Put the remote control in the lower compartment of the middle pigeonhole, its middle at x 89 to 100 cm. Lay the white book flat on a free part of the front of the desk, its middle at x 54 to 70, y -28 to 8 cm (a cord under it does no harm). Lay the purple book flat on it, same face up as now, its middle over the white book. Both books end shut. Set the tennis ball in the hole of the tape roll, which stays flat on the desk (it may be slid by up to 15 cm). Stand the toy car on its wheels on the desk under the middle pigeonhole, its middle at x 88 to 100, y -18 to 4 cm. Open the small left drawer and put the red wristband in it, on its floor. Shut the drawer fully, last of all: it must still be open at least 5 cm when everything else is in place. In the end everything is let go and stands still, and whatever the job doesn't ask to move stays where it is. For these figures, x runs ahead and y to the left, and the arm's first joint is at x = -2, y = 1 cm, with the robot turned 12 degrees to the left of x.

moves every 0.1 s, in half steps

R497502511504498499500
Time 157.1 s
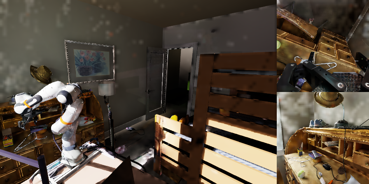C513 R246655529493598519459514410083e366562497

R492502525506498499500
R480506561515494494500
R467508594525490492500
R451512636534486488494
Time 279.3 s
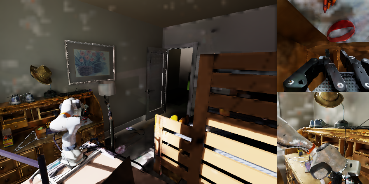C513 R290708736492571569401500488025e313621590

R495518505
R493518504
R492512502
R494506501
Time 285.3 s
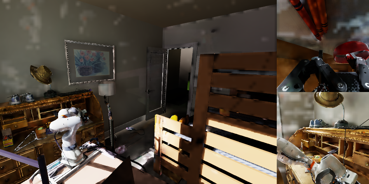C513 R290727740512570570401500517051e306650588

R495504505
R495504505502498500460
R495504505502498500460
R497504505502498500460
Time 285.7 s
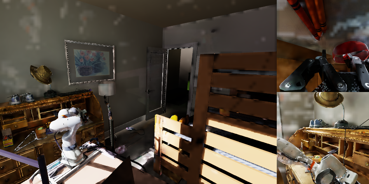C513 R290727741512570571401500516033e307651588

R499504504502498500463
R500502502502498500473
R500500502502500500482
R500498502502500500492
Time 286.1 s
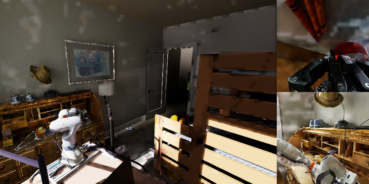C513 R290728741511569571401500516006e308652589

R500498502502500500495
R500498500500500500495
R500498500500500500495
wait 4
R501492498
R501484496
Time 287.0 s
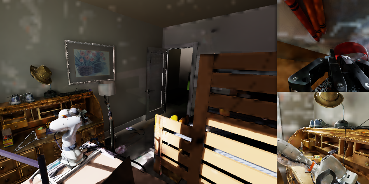C513 R289727741511569571401500516006e308652589

R502464491
R504446485
R506434474e456388490
R502430465e453374485
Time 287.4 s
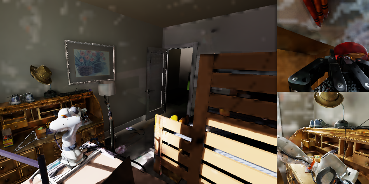C513 R291720743511566574401499516006e306647589

R498446457491500498495
R495462454492500500495
R491484455492498500495
R490500459492498500495
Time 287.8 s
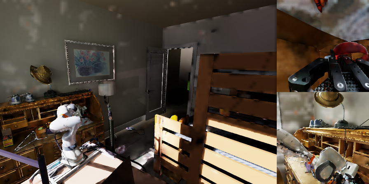C513 R291712741512567574401499517006e303638588

R493508465491498498495
R492508469491496498495
R493506471493496498495
R491504473494496499495
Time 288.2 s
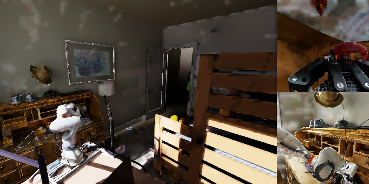C513 R290712740511567573401499516006e302636587

R496506474494498499495
R507512478493500498495
R519518483493502498495
R522518490
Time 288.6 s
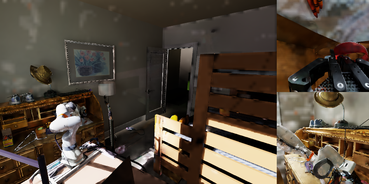C513 R289712737511569572401500515006e301633586

R517514496
R509508502
R501502504
R499498506
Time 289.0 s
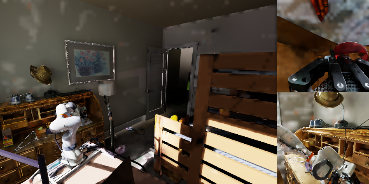C513 R290714737512570571401500516006e301632586

R499498506
R499498506
R499498506
R499498506
R499498504
R499500504
R499502502
R499502502
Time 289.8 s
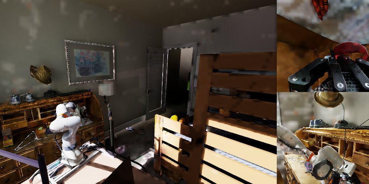C513 R290713737512569571401500516005e301632586

R499504502
R498504500
R498504500
R498504500
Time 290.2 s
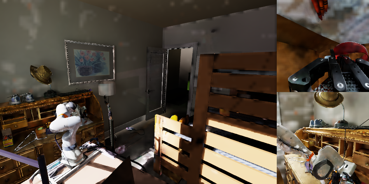C513 R290713737512570571401500516005e301632586

R498504500
R500500490500498500495
R501494479500496498495
R507478445495490495495
R511460411492486494495
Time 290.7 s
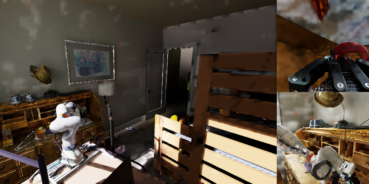C513 R290713736510569571401501513005e301629586

R518440364487480491495
R518424323481478488495
R514416289476474487495
R511416267474470486495
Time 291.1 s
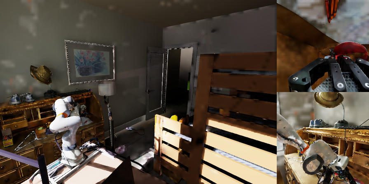C513 R293703723508572569400507504005e300609580

R497422260472470488495
R485428263475468490495
R454436279478470493495
R432442296480470495495
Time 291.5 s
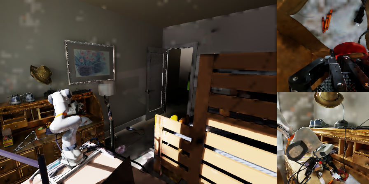C513 R289692699502578563401511490005e302586566

R403452322485472496495
R384460343485474497495
R368466363487476497495
R359468378489478498495
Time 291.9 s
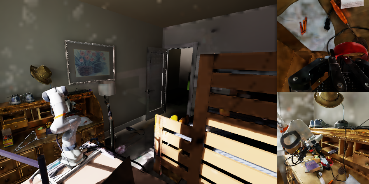C513 R268684681494581559404512475005e301577552

R358468389490482500495
R357470395490482500495
R359468403492484500495
R357464411492484500495
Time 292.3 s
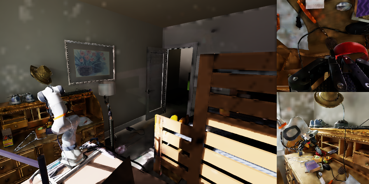C513 R242679668487583555407509464005e297575544

R356464416494484501495
R355464420494484501495
R353466421494484499495
R349468422494484499495
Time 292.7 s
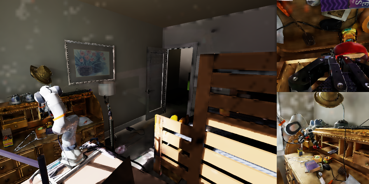C513 R218673656480584551412507453005e294575539

R346470426494484499495
R345474429496484499495
R344478433498486499495
R342482434498486500495
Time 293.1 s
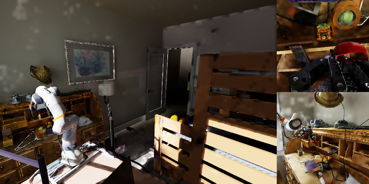C513 R193666645473585545418504444005e290577537

R339486432500486502495e449548502
R338490428503486505495
R340494426508486508495
R344498425511486512495
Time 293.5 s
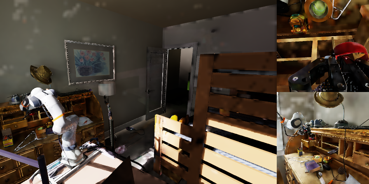C513 R168662632464583542424500435006e283584536

R350504423515486513495
R349506420518486516495
R367510427516490515495
R385514435513492511495
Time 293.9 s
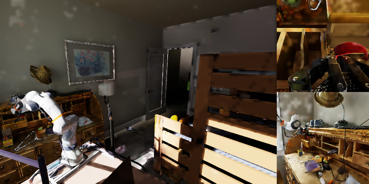C513 R148662619455578543430499429006e276591534

R416518452510496506495
R440518463507500502495
R458522471502502500495
R469524473499504496495
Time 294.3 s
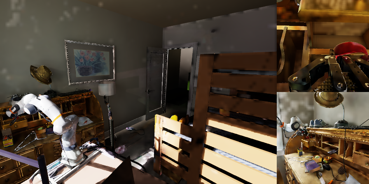C513 R139664613453577543432499427006e272597533

R480536478496504493495
R486548483496504491495
R493560487493504489495
R497568495491504488495
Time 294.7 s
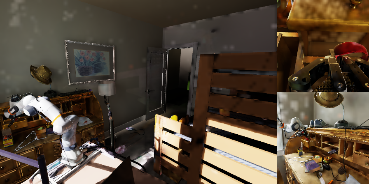C513 R137671610457581540432500427006e270601533

R496566501491504490495
R495562503492504492495
R489552505494504493495
R487546505495504495495
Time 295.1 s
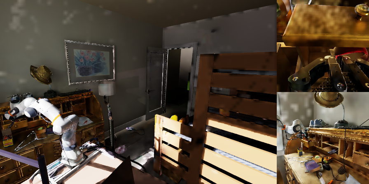C513 R137679611461584537431501427006e268607536

R484540504495502497495
R484534504
R486528501
R490522500
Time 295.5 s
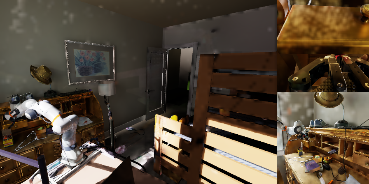C513 R136683612462585536431500428006e267611538

R491514496
R495510495
R496508493498502499520
R499508494498502499520
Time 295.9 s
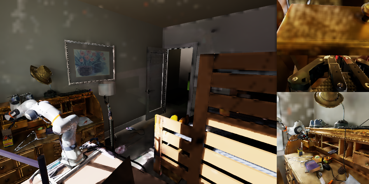C513 R135684612462585536431500428012e266613538

R499508494498502499519
R499508496500502498509
R499506496
R500504498
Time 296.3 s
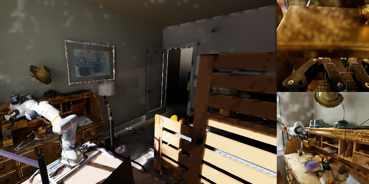C513 R135684612463586536431500428026e266614539

hold
hold
hold
hold
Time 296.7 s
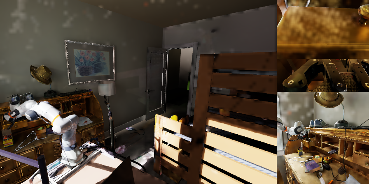C513 R135685611463586535430499428026e266614539

hold
R502488500
R504480499
R508456492
R513436485
R518414473502500500500
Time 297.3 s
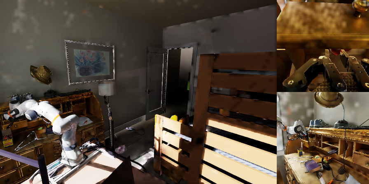C513 R134680611461585536431499428026e266613538

R524402461
R528418462503502497500
R533440467
R534468479
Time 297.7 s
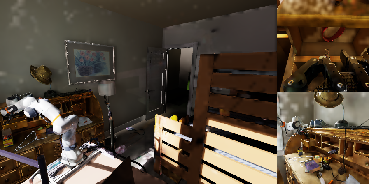C513 R133667606460584536431498428026e268606535

R533490490
R533500498
R529502501e515466494
R527500500
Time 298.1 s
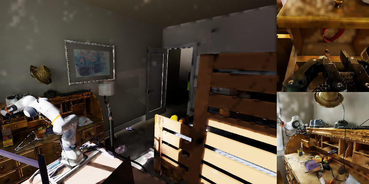C513 R134667606461584537430500428026e269604534

R524498496
R521500493
R517508492
R515518494
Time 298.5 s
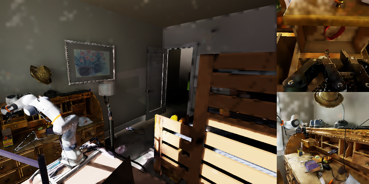C513 R136664605462584538430500429026e270601534

R510522498
R504518501
R499510502
R497502503
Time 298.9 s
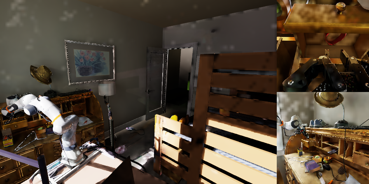C513 R137667605463585537430500428026e270600533

R495498503
R495496503
R495498503
R495498503
R495498503
R495498503
R495498503
R497498503
R497500503
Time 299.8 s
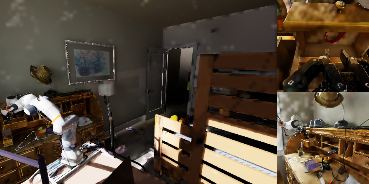C513 R137666605462585537430500428026e270600533

R499502502
R499504504
R499504504
R499504504
R499504504
hold
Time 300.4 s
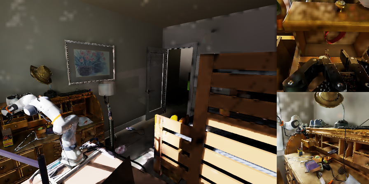C513 R137666605462585537430500428026e270600534

hold
hold
hold
hold
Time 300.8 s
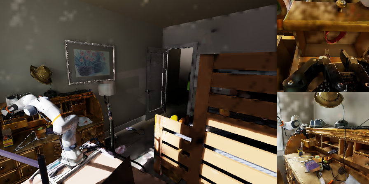C513 R137666605462585537430500428026e270601534

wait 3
R505500495500500502500
R510498489
R521496476503500505500
R532494463506500509500
R553492446509498510500
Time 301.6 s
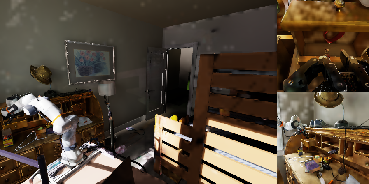C513 R136666604460583539430500429026e271599532

R572490431511498510500
R588488421511500510494
R597488417509500510494
R599494418507500511494
